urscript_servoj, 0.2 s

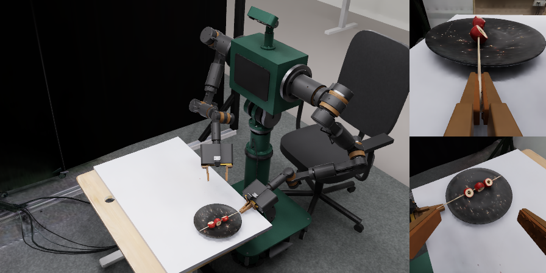R joints 125 -107 15 83 9 -63 -153, 369 152 150, 40 64 -66, 85 -53 1, 72. L joints -45 -88 129 -103 112 40 -102, 311 265 17, 94 0 -35, 0 -100 0, 1. Camera 1208 1303 1343, -46 -68 -56, -83 56 0
servoj([2.1732, -1.8743, 0.2572, 1.4484, 0.1585, -1.0934, -2.6686]) # right
rq_move(1) # right
servoj([-0.7899, -1.5294, 2.2504, -1.8045, 1.9603, 0.6912, -1.7724]) # left
rq_move(251) # left

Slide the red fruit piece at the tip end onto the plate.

rq_move(255) # left
